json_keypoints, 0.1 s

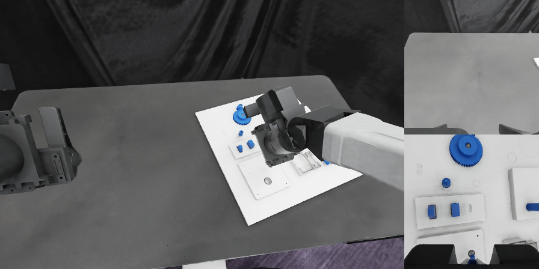R 350 -207 59, 41 -17 -90, 11 -97 24, 10. L 330 246 232, 73 -1 -68, -3 -100 -1, 74. Camera 157 40 536, 53 -13 -84, -17 -98 4
{"right": {"points": [300.9, -186.2, 166.3, 348.0, -192.7, 55.1, 351.3, -221.4, 62.2]}, "left": {"points": [242.4, 247.8, 313.7, 329.1, 199.5, 231.6, 331.5, 293.2, 232.5]}}

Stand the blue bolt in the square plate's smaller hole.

{"right": {"points": [300.0, -186.8, 163.0, 347.3, -199.2, 52.9, 349.2, -218.5, 57.7]}, "left": {"points": [242.5, 247.8, 313.7, 329.1, 199.5, 231.4, 331.4, 293.2, 232.3]}}
